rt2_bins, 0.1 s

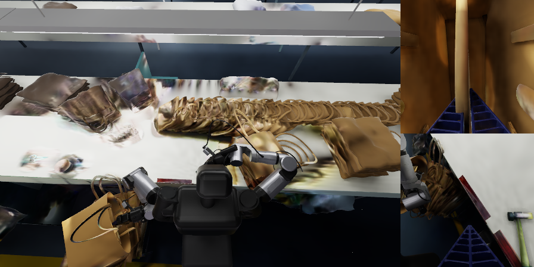R 256 34 252, 4 76 -65, 72 -47 -51, 0. L -74 623 82, -29 95 -13, 4 -12 -99, 10. Camera -128 27 1292, 53 1 -85, -1 -100 -1

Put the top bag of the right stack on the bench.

0 128 128 128 128 128 128 255 129 128 123 130 128 127 255
